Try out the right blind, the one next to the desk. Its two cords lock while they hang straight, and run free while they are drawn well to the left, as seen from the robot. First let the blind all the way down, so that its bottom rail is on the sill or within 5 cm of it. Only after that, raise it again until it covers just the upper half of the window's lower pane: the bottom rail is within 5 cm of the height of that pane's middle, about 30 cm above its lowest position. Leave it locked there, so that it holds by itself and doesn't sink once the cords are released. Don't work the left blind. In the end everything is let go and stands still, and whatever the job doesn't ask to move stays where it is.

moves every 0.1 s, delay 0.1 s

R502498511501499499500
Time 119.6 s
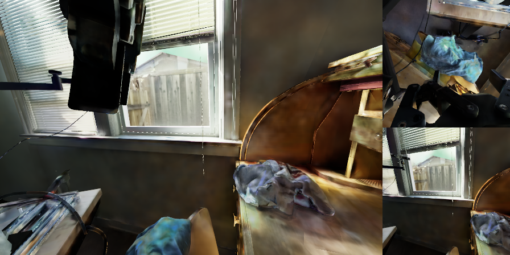C512 R483501276475597493463497593088e383409286

R503496522502499497500
R505494537503498495500
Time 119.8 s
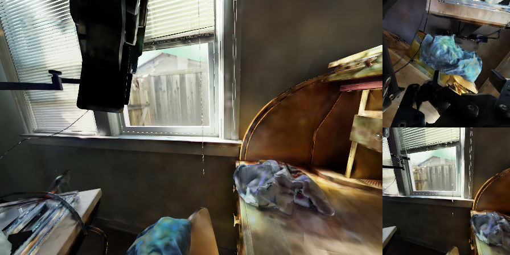C512 R484500279476597494462496592088e383409286

R504493543503497495500
R505492554504497494500
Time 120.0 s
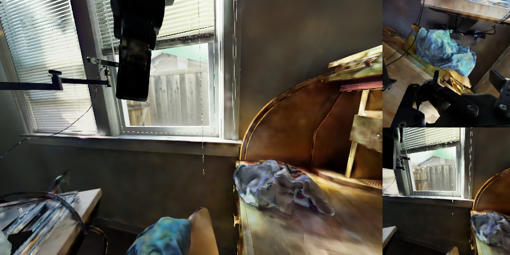C512 R485499287480598496460496592088e381409286

R506491561505497492500
R504490565505496491500
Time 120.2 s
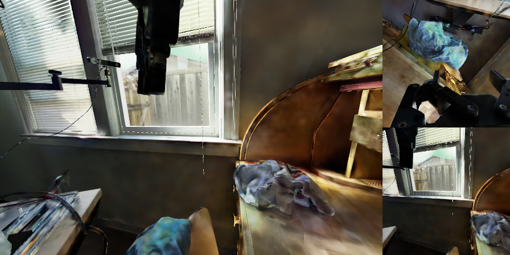C512 R487497299484599498457495590088e380409286

R501490565505496492500
R501491567506496492500
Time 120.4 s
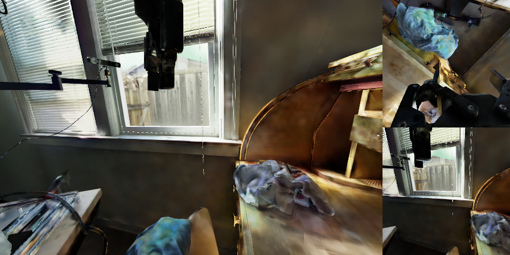C512 R487495313491600501454494589088e377409286

R502491566506496491500
R500491566506496491500
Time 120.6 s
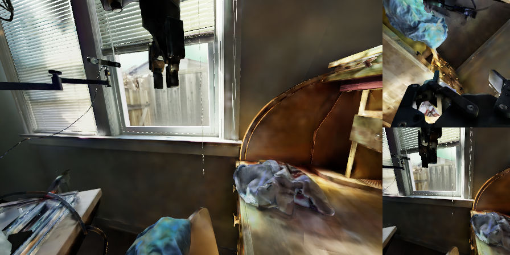C512 R488493327497600506451493587088e376410287

R499491566506496491500
R500491566506496491500
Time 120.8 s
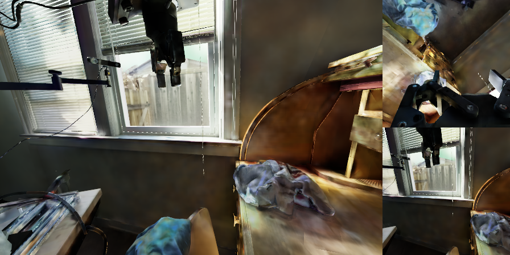C512 R488490341503599510447493585088e376410287

R500492566506496491500
R501492567507495490500
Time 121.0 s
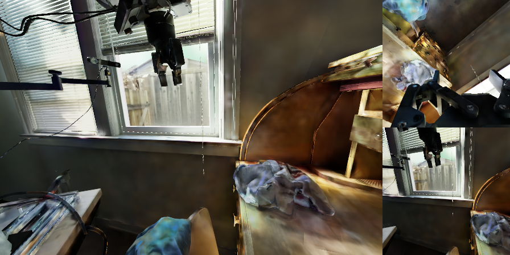C512 R487489355510598514444493583088e376409288

R502492566507495490500
R504493566507495489500
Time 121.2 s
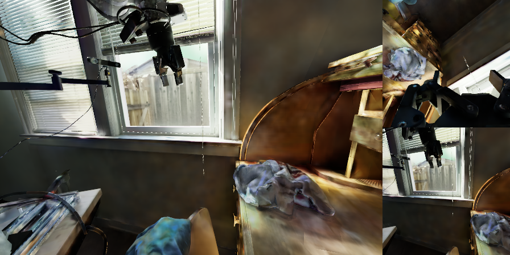C512 R487487369516597520440494580088e378409289

R506494568507494489500
R511495564508494488500
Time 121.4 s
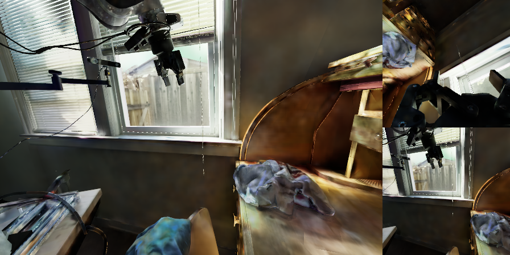C512 R488485384523594526436494577088e381409292

R514496560508494487500
R518497549508494488500
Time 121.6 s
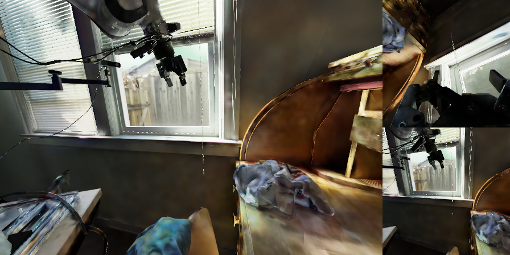C512 R490484397530590533432496573088e385409295

R518499541507495490500
R518499526505497492500
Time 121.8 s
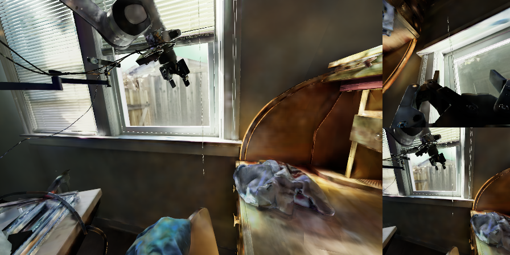C512 R494484407536585539429498570088e389409298

R514499520503497494500
R507499509502499497500
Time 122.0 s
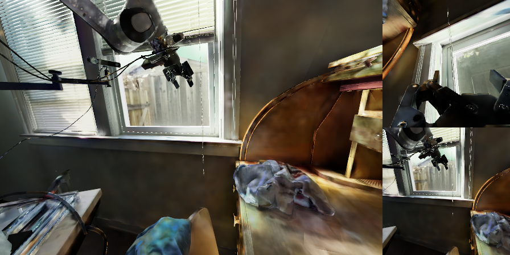C512 R497484412539582543427499568088e393409301

R503499503
hold
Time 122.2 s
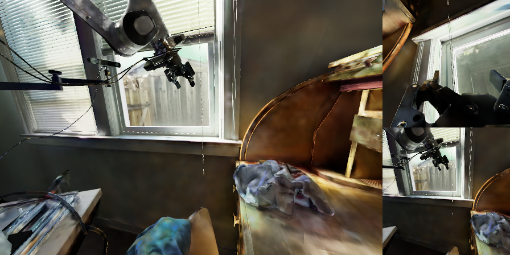C512 R498484414540580544426500568088e395410302

hold
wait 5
R510505507499500500487
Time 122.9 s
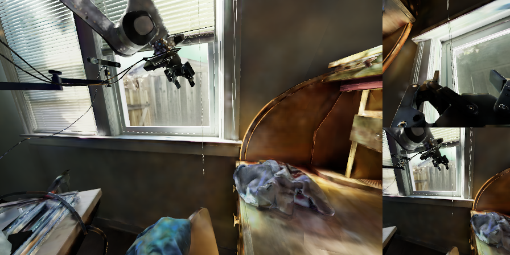C512 R498484414540580544427500568088e395410302

R519510515499500500487
R531514526500500500472
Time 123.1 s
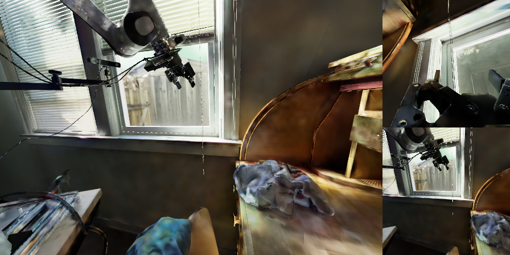C512 R500485415540581543427500568080e397410303

R534513530500500500482
R530507528500500500465
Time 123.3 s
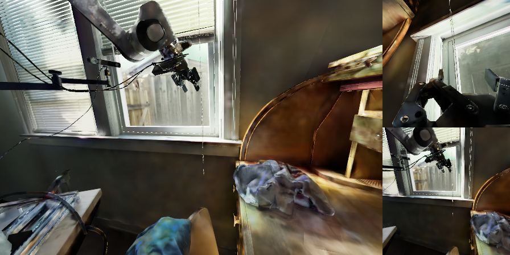C512 R506488421540580544426500568070e405412307

R525503525499501500474
R517500518499501500460
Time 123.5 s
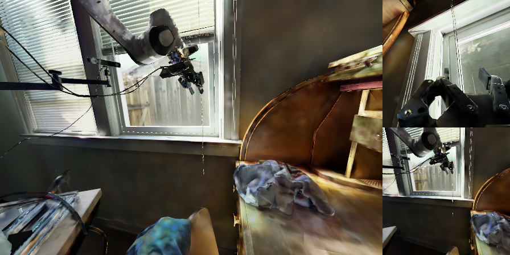C512 R512489426540580544427500568052e412415311

R512501514499500500460
R506500506500500500462
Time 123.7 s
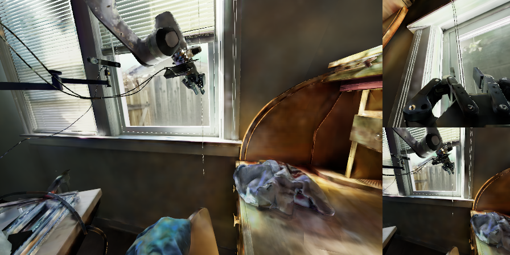C512 R515489430541581543427500568033e415417314

R502500502500500500471
R500500500500500500481
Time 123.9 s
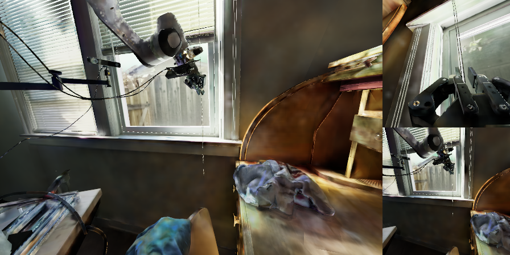C512 R517489431541580543427500568015e417418314

R500501500500500500490
R500501499500500500495
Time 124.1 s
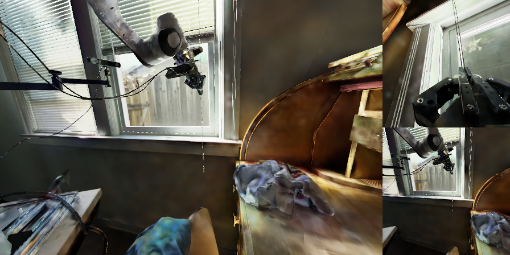C512 R516489431541580543427500568004e416418314

R500501499500500500495
R500501500499500500495
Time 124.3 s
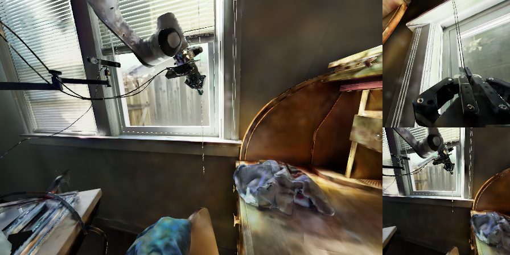C512 R517489431541580543427500568004e416417314

R491501502499499501495
R481502504499497501495
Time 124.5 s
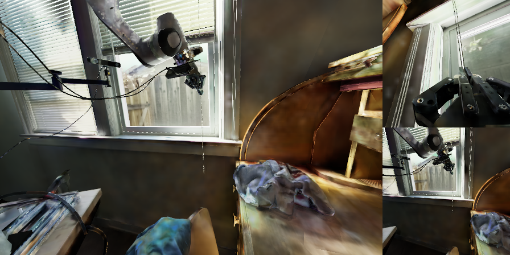C512 R516489431541580543427500568004e416417314

R468502505500496501495
R461502504500495500495
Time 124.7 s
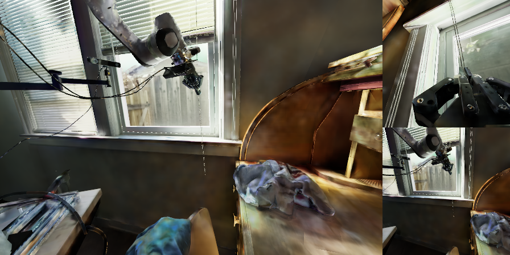C512 R511489432539581544425500567004e414416314

R452501506500493500495
R446500507500492501495
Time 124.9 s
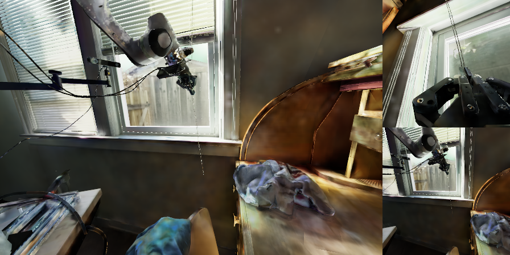C512 R503489433538581546423500564004e410415312

R441498508500491501495
R440497508499491501496
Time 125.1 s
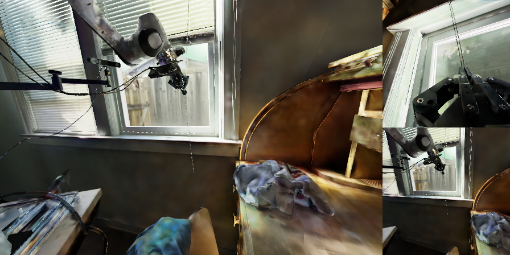C512 R491487436535580548419500559004e405413310

R439495509499491501496
R440494508499491501496
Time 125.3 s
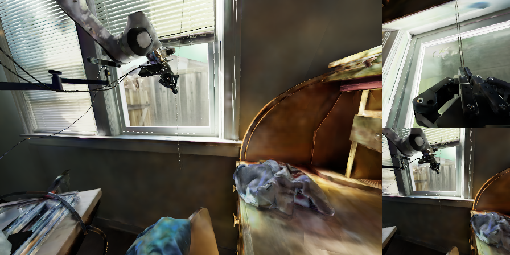C512 R479485438532580550415500553004e399411308

R442489508499490500496
R443485508499490500496
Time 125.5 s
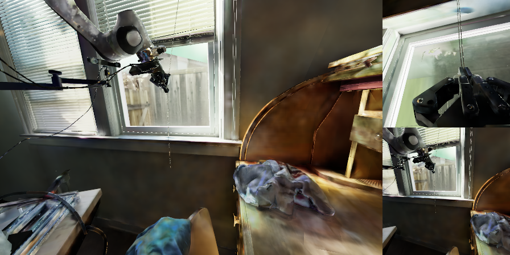C512 R467483440528580552412500548004e393410305

R457469506500493501496
R470455504502495500496
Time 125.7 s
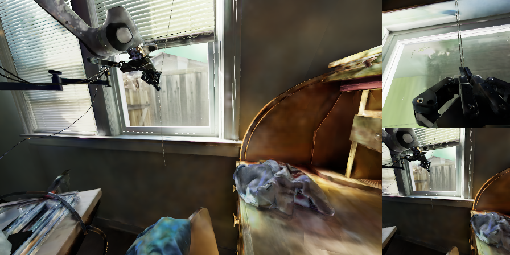C512 R455478442525580554409500542004e388409303

R491442501503498499496
R501441500504500499496
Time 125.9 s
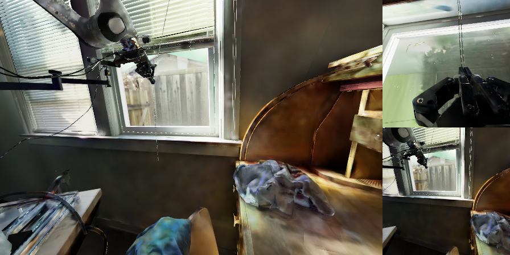C512 R450467442524579557408500539004e385409300

R512443498505501498496
R516443497506502497496
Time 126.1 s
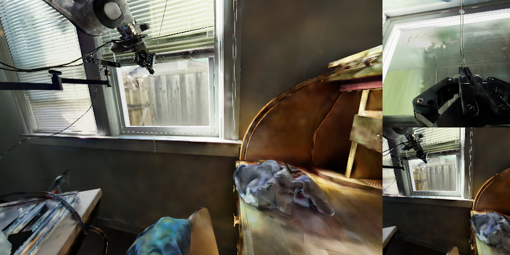C512 R452454442526576559408500540004e383409298

R517444496506503497496
R517444496506503497496
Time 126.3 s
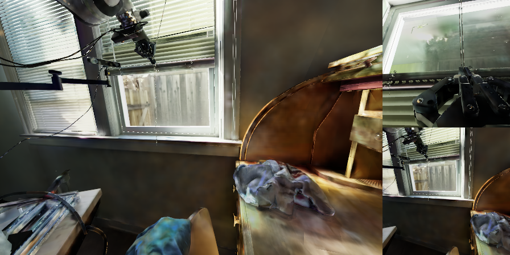C512 R455442442529573562409500542004e382409297

R518444497506503497496
R519444496506503497496
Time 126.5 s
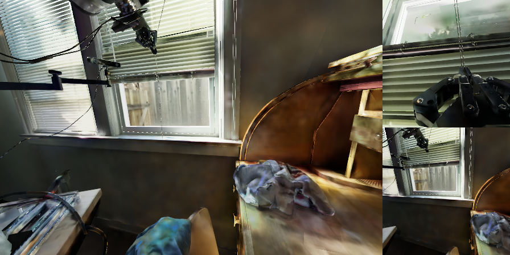C512 R459430441532569565410500544004e382409296

R519444497507503496496
R520444498508503496496
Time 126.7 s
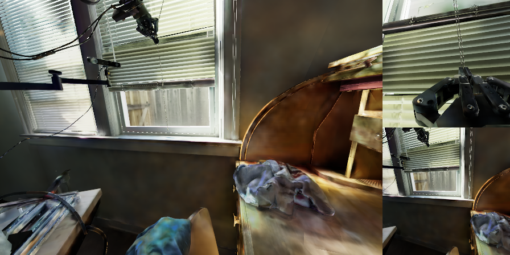C512 R463418440535564568411500546004e383409297

R521445499508503496496
R521443499508503495496
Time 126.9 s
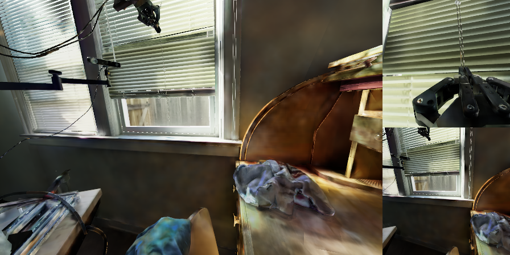C512 R467406439539559571412499548004e384409297

R522443499508503495496
R522443499508503495496
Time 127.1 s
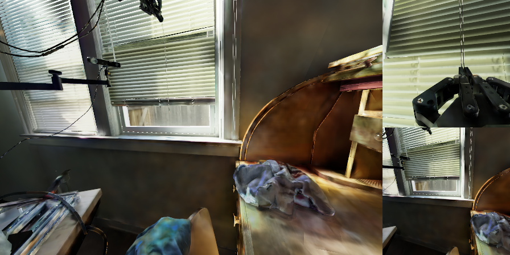C512 R472394438542552574413499550004e386409299

R522444499508503495496
R522443499508504495496
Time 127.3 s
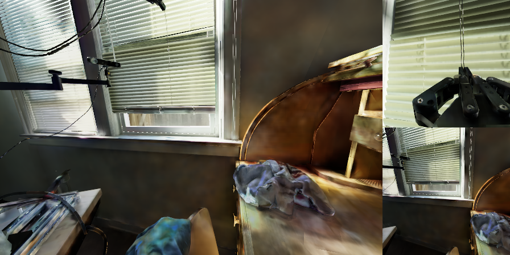C512 R476382438546546576415499552004e390409301

R520447500508503495496
R519451501507503495496
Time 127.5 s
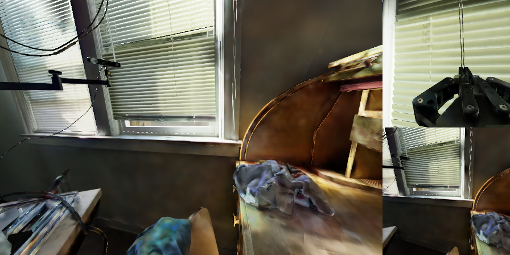C512 R481370437550539577416499554004e394410304

R517461501506502495496
R514466500506502496496
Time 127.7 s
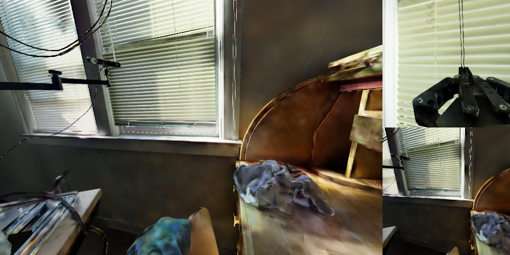C512 R485360437553533578417500556004e398411307

R509476500505501497496
R506482501504501497496
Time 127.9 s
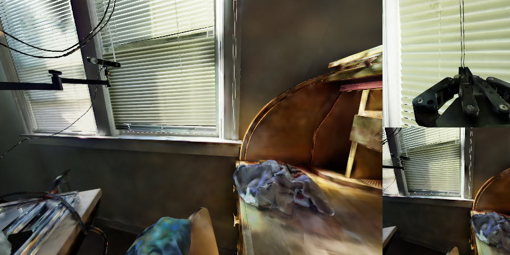C512 R487354437554528579418500557004e401412309

R502492502
R501498501
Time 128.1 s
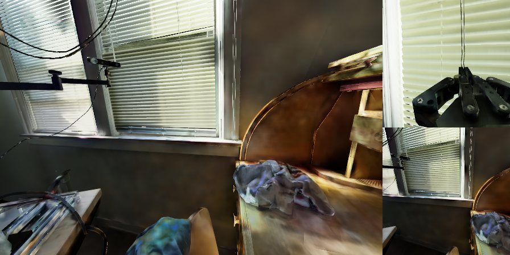C512 R488351437555525579418500557004e403412310

hold
hold
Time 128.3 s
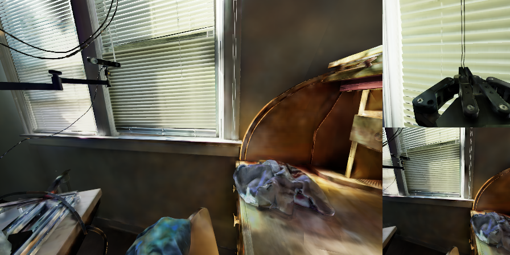C512 R489351437555525579418500557004e403412311

hold
hold
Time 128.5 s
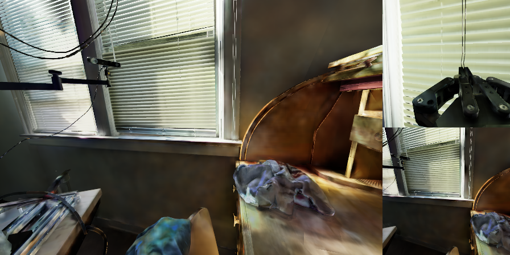C512 R489351437555525579418500557004e403412311

R496510500497500502496
R491519500496499503496
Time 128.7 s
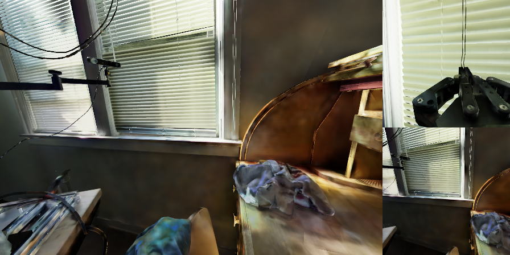C512 R489351437555526579418500557004e403412310

R486532500494498504496
R485539500493498505496
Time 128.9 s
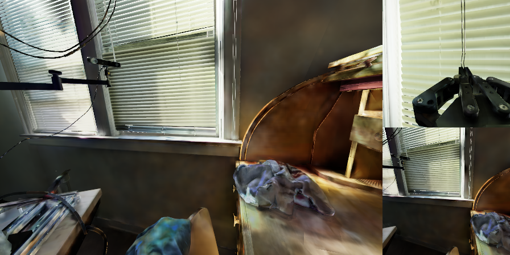C512 R487355437554530579418500557004e401412309

R486550501491498506496
R485556502491498506496
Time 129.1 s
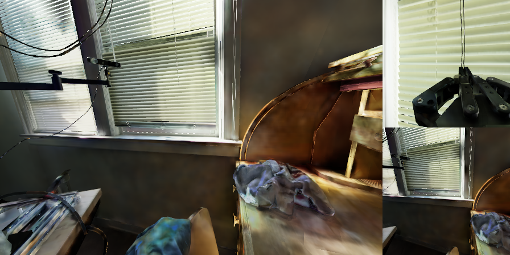C512 R484364437552536578417499556004e397411306

R486562501491498505496
R488564501491498505496
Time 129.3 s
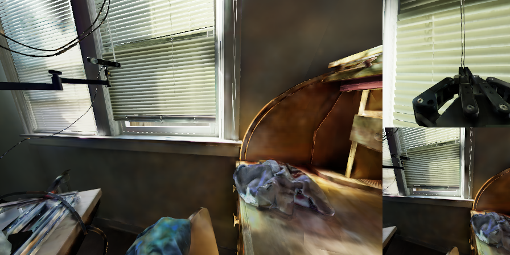C512 R481375438549543576416500555004e393410304

R492565501492499506495
R495565501492499506495
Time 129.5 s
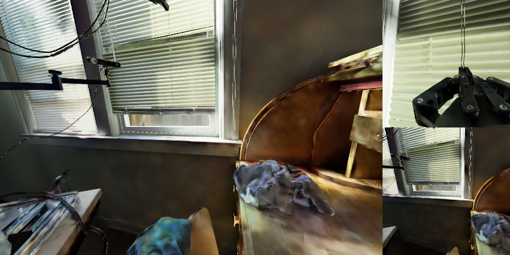C512 R479388438547550573416500554004e390409301

R501564499492500505495
R506564498492501505495
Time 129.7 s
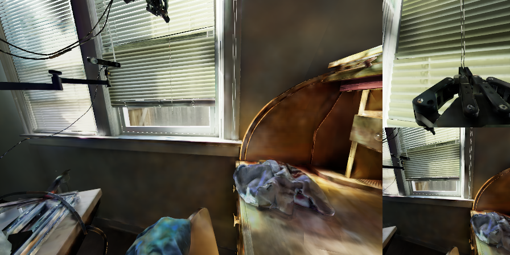C512 R479401438544556570416500554004e389409301

R519560496493503504495
R527557495494504504495
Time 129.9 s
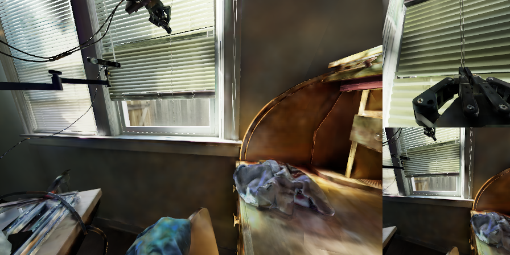C512 R481414437543561566416500555004e389409301

R540548493496505503495
R545540492496506502495
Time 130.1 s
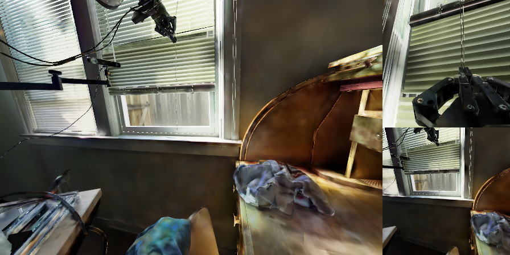C512 R488425436544565562418499558004e392409302

R549523491498507501495
R549511492499507501495
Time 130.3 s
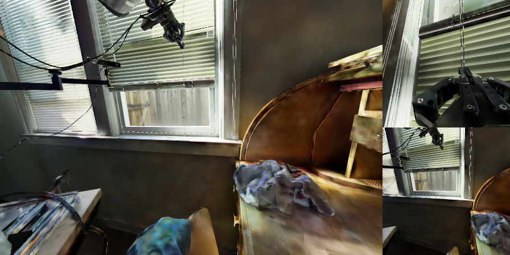C512 R498432434546566559421500561004e396410304

R542499493500506500495
R535494494500505499495
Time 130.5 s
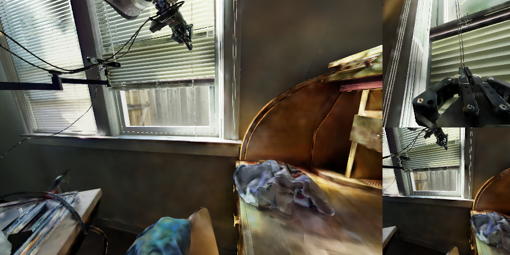C512 R508433432549566557424500565004e401411306

R522492497501503499495
R517492497501503499495
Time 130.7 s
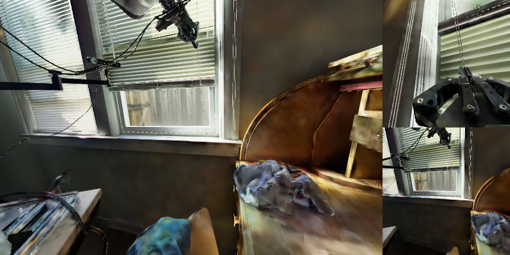C512 R514431431551566556426500567004e405412308

R508497499
R502500500
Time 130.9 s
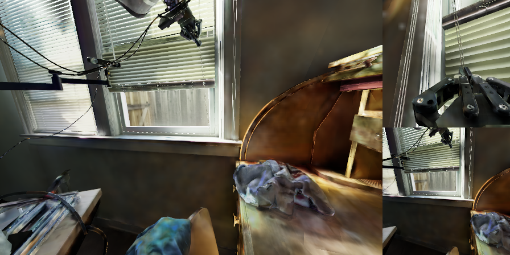C512 R517430431552565555427500569004e406413308

hold
hold
